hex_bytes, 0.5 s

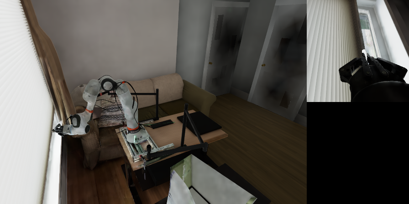R -880 884 1166, -97 19 18, 18 98 -3, 11. Camera 1362, 0 46 89, 100 0 0

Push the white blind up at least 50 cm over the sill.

7FF21C6F4800800800FFB
